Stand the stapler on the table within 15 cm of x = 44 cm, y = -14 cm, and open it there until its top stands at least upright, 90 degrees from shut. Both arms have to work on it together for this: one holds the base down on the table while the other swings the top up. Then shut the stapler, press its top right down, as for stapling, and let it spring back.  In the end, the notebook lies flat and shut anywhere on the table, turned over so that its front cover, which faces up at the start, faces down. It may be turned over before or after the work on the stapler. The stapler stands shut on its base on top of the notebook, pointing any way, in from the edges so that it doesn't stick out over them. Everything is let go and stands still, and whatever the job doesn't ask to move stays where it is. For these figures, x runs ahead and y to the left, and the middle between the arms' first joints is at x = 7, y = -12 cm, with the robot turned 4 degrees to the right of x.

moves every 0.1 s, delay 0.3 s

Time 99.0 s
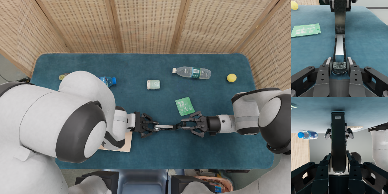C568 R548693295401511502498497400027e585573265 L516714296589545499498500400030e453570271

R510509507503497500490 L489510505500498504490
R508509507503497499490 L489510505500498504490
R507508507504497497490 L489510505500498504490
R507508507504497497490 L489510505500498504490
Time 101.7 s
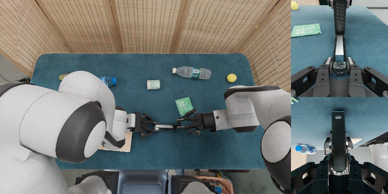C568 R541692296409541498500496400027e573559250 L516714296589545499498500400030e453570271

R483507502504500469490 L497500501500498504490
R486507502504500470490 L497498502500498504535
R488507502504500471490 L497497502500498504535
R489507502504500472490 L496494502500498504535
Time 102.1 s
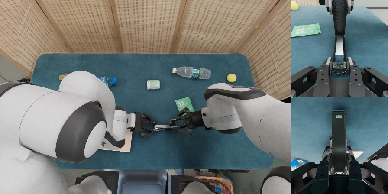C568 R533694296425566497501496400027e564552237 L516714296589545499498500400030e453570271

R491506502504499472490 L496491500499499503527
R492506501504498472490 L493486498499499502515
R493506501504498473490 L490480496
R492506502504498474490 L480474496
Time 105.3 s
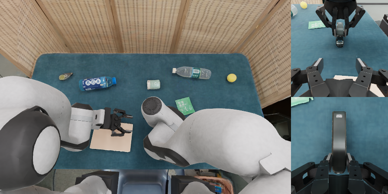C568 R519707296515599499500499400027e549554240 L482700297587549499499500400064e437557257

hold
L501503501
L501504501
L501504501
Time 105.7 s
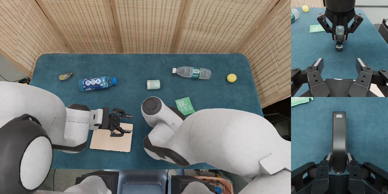C568 R519707296515599500500499400027e549554240 L482696297588548500500500400064e437555253

L501504501
L501504501
L501504501
L501504501
L501504501
R500503499500500494490 L501504501
R499507499500500489490 L501503502
R499508499500500490490 L501502502
R497511500499500492490 L501501502
R498514501498500494490
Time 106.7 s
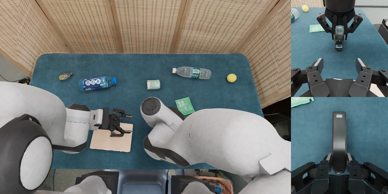C568 R519707296518598500500500400027e548554240 L482696296588548500500499400064e437555253

R498515501498500495490
R497516503499501497490
R497516504
R496514503
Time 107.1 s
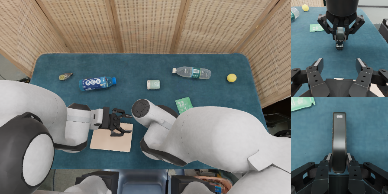C568 R519708296527596501501500400027e546555241 L482697297588548500500499400064e437556254

R494512503
R494512503
R494512503
R494512503
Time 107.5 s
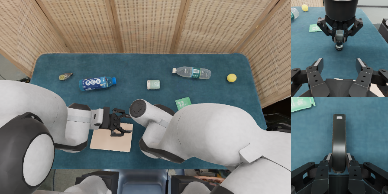C568 R519710297531595500500500400027e545556244 L482697297588548500500499400064e437556254

R494512503
R494512503
R494512503
R494512503
R494512503
R494512503
R494512503
R494512503
R494512503
R498505501499500503490 L487497501500500502500
R501498499499500505490 L475495502500500503500
R502494499499500510490 L463493502500500505500
R503491499499500515490 L455490504500499506500
R503489499499500516490 L453486505500499506500
R504487498500499515490 L453485505499498507500
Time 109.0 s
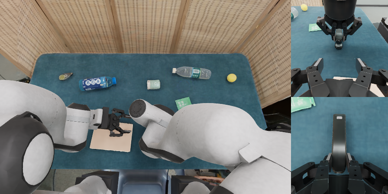C568 R519710297530595500500500400027e545556243 L480697296587549499499500400064e436556253

R503488497500499510490 L455484505499498507500
R501490495500499507490 L455485505499498507500
R500487494500499505490 L455486504498498508500
R499483494500499504490 L455487504498498508500
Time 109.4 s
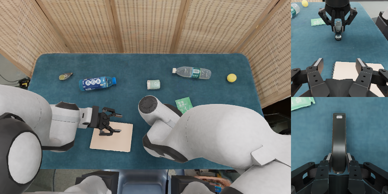C568 R520709298520598499499499400027e547555242 L467696297585553499498501400064e433554250

R491471492501499504490 L457487504498498507500
R483460491501498503490 L460488503498498507500
R481457490501498503490 L466489502498498506500
R472462489501498502490 L468490502498498506500
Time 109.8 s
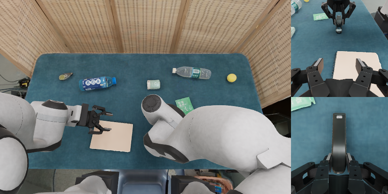C568 R520707298517598498499499400027e548554240 L455693299582557499498501400064e430553246

R464471489501498502490 L469489502498498506500
R460479489 L469489502498498505500
R454486489 L468489502498498505500
R451489490 L467489501498498505500
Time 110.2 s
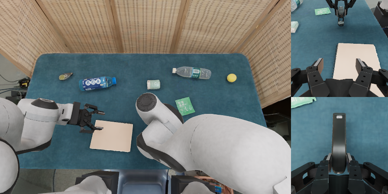C568 R514700296517599499499499400027e549552234 L446691299579561499498501400064e428552243

R452492491 L468488501498498505500
R450495491499501502490 L468487501498497505500
R448498491498502502490 L468486501498497504500
R450499492498502502490 L470487500498498504500
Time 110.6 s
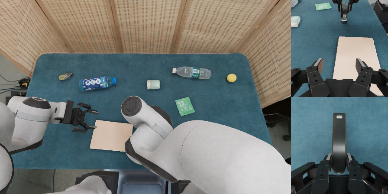C568 R502696293517599501501501400027e547552232 L438690300576565499498502400064e427552241

R449499492498501502490 L469487500498498504500
R448498493498501502490 L468487500498498504500
R450497493 L469487500497498504500
R449496493 L469486500497498504500
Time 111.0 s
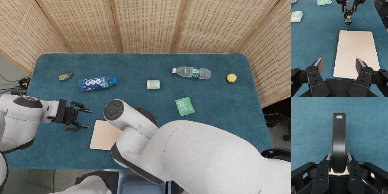C568 R489696291517599501501501400027e543553234 L430689301574568500498502400064e425551240

R448496493 L468487500497498504500
R450496494 L469487499498498504500
R449496494 L468488499498498504500
R448497495 L468488499497498505500
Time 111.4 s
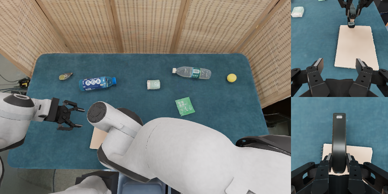C568 R475696288516599500500500400027e538556238 L422687302571570500498502400064e424551239

R450496495 L469489499497498504500
R455502496 L470489499497498504500
R461505497 L473490499497498504500
R468508498 L475492498497498504500
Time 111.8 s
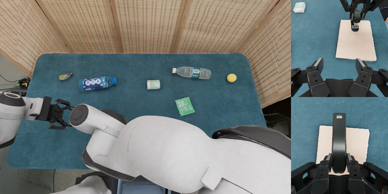C568 R462696286516599499500500400027e532560242 L414685303568573500498502400064e423551239

R473507499 L478493498497498503500
R477504500 L481494497497498502500
R482500501 L485495497496498502500
R487499502 L488496496496498501500
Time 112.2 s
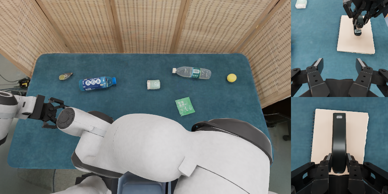C568 R452700284516599499500499400027e526564246 L407683303566575501498503400064e423551238

R491499502 L491497496496498501500
R493499503 L492498496496498501500
R493500503 L492498496496498501500
R493501503 L492498496496499501500
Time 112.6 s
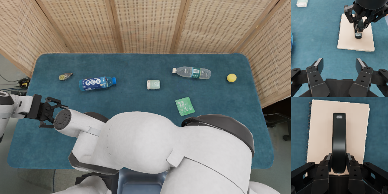C568 R448703283516599499500499400027e523567248 L405682303565576501498503400064e422551238

R493501503 L494498497497499501500
R493502503 L496499499
R493502503 L498500500
R493502503
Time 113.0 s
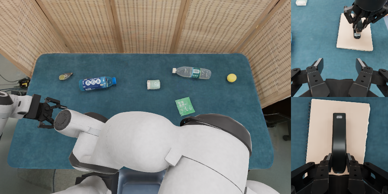C568 R448704283517599499500499400027e523567248 L404682303565576500499501400064e422551238

R493501503
R493501503
R493501503
R493501503
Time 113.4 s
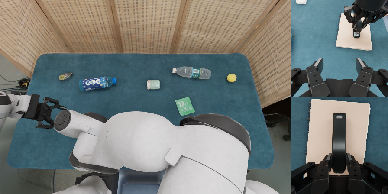C568 R448704283517599499500499400027e523568248 L403682303564577500500500400064e422551238

R495501501
R497501500
hold
hold
hold
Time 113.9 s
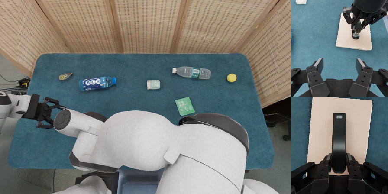C568 R447704284515599499500499400027e522568249 L403682303564577500500500400064e422551238

hold
R500500499500500500533
R500500499500500500533
R500500499500500500533
R501499499500500500525
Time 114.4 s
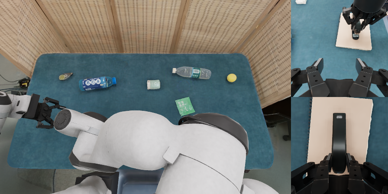C568 R447704284515599499500500400027e522568249 L403682302564577499500499400064e422551238

R502496501500500499513
R502494502
R502493502
R503494501
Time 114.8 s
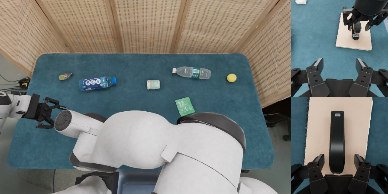C568 R446706284515599499500499400059e522569249 L403682302564577499500499400064e422551238

R504495500
R504496499
R503496499
R503496499
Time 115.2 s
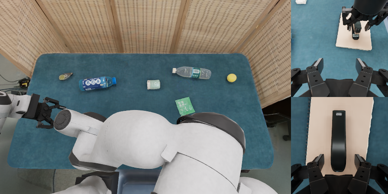C568 R446705284515599499500499400060e522569250 L403682303564577499500499400064e422551238

R502484499500500500525
R502473499500500501525
R505454498500500501525
R509439496499500501512
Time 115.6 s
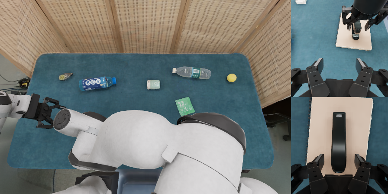C568 R446705284516599499500499400060e522568249 L403682303564577499500499400064e422551238

R517430494
R524427494
R531435493498499502500
R536444492498499502500
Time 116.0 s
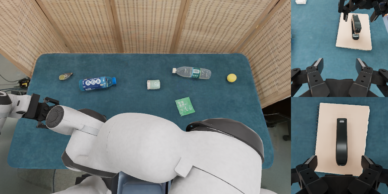C568 R447692286516599501499501400085e526563244 L403682303564577499500499400064e422552238

R528467491497499502500
R519487491497499501500
R509501491497499501500
R503509490496500501500
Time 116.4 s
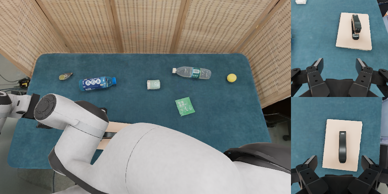C568 R454671287516599502500502400085e536555233 L403682303564577499500499400064e422552238

R501509491496500502500
R500508493496500502500
R499506496497499502500
R498504499
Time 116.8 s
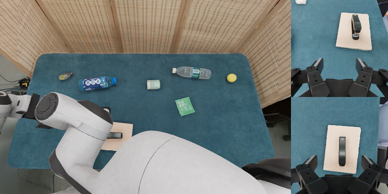C568 R457668286517599502500502400085e539553229 L403682303564577499500499400064e422552238

R498502500
R498501500
R498501500
hold
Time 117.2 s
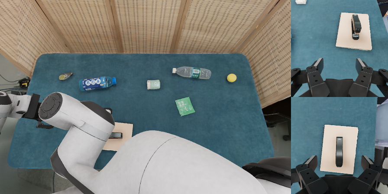C568 R458669284516599500500499400085e539553229 L403682303564577499500499400064e422552238

hold
hold
hold
hold
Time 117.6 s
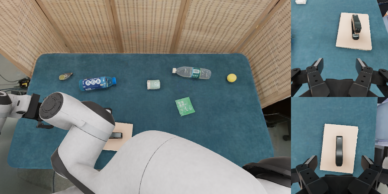C568 R457669284515599499500499400085e539553229 L403682303564577499500499400064e422552238

hold
hold
hold
hold
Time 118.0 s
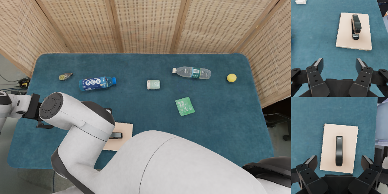C568 R457669284515599499500499400085e539553229 L403682303564577499500499400064e422552238

hold
hold
hold
hold
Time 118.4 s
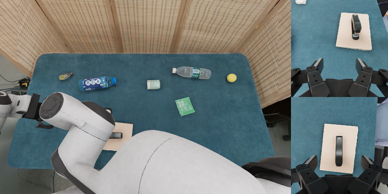C568 R457669284515599499500499400085e539553230 L403682303564577499500499400064e422552238

hold
hold
hold
hold
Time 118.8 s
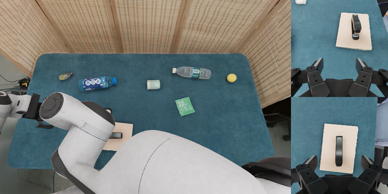C568 R457669284515599499500499400085e539553230 L403682303564577499500499400064e422552238

done
